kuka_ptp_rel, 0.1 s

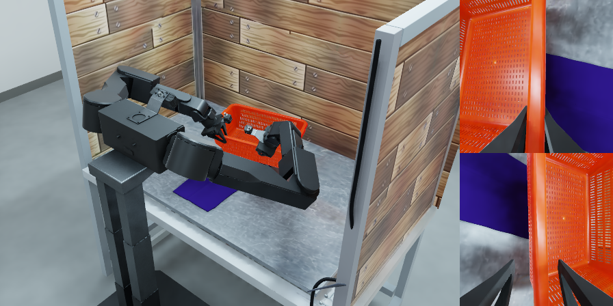R joints -57 36 53 -88 -27 61 37, 488 -106 171, 30 54 -78, 86 21 47, 49. L joints 76 -39 -96 105 60 -2 -44, 451 58 163, 36 -47 -81, -93 -28 -25, 16. Camera -787 -993 1208, 64 53 -56, 64 -77 0

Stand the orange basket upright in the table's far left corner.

R: PTP_REL {A1 -0.83, A2 0.59, A3 -0.17, A4 -0.47, A5 -0.62, A6 1.98, A7 0.06}
R: GRIP(49.8)
L: GRIP(0.0)
